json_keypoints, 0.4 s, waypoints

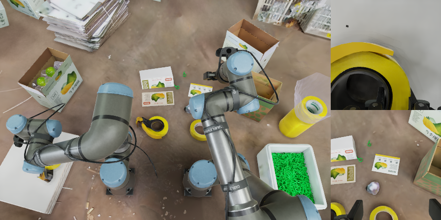R 371 -266 421, 46 -1 -89, 0 -100 1, 87. L 142 559 116, 0 0 -100, 100 -1 0, 29. Camera -231 -43 1269, 46 1 -89, 1 -100 -1
{"right": {"points": [316.2, -264.9, 528.1, 371.1, -212.1, 421.0, 370.9, -319.1, 421.6]}, "left": {"points": [142.1, 558.2, 236.3, 166.8, 558.5, 116.3, 117.8, 559.0, 116.3]}}

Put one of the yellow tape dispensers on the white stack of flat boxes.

{"right": {"points": [316.2, -264.9, 528.1, 371.2, -211.8, 421.0, 370.9, -319.4, 421.6]}, "left": {"points": [142.1, 558.0, 233.4, 179.1, 557.9, 113.4, 105.5, 558.6, 113.3]}}
